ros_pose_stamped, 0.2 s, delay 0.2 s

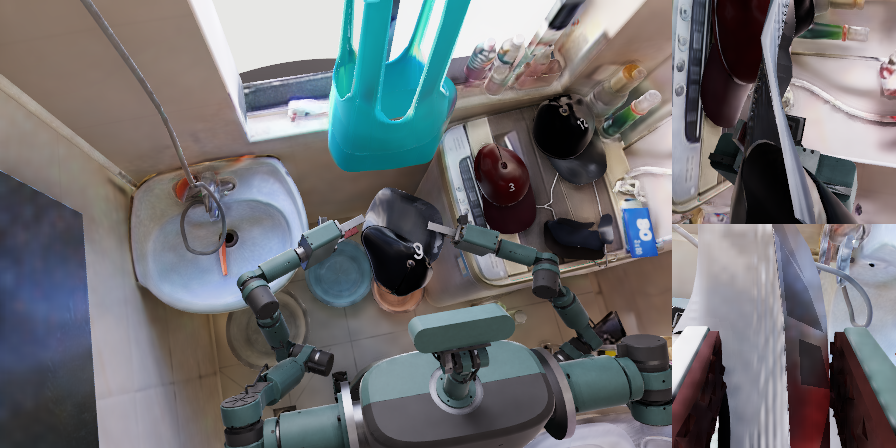R 387 -85 996, 47 88 -7, 6 -11 -99, 23. L 411 105 1051, 35 -91 -23, 11 -20 97, 60. Camera 158 193 2127, 24 -4 -97, -17 -99 0
right_pose: {position: {x: 0.3875, y: -0.0850, z: 0.9956}, orientation: {x: -0.718, y: 0.138, z: -0.202, w: 0.651}}
right_gripper: {position: 0.0234}
left_pose: {position: {x: 0.4112, y: 0.1049, z: 1.0505}, orientation: {x: 0.768, y: 0.156, z: 0.106, w: 0.612}}
left_gripper: {position: 0.0599}

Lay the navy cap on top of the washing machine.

right_pose: {position: {x: 0.3953, y: -0.2246, z: 0.9901}, orientation: {x: -0.745, y: 0.189, z: -0.272, w: 0.579}}
right_gripper: {position: 0.0000}
left_gripper: {position: 0.0594}
